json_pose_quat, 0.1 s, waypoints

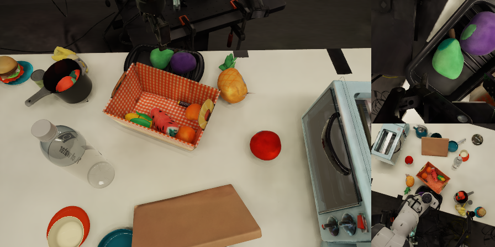R 271 -247 111, 0 -2 -100, 99 12 0, 82. Camera 806 -366 631, -42 16 -89, 38 92 -2
{"arm": {"position": [0.271, -0.247, 0.111], "rotation": [0.007, 0.662, 0.749, -0.004], "gripper": 0.082}}

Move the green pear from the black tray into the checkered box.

{"arm": {"position": [0.271, -0.247, 0.056], "rotation": [0.000, 0.656, 0.755, 0.000]}}
